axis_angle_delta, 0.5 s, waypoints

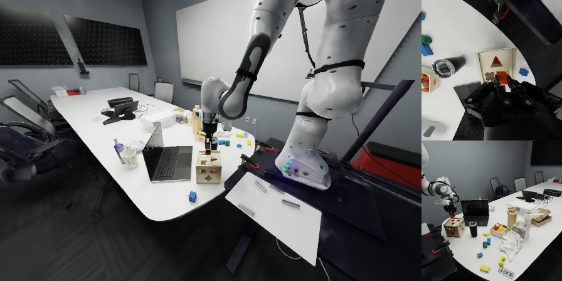R 362 204 208, 2 1 -100, -57 82 0, 28. Camera 1 611 610, 55 -64 -54, -75 -66 3

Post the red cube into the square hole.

position: 0.3 3.4 -1.7; rotation: -0.12 0.16 0.98 6.8; gripper: 0.0
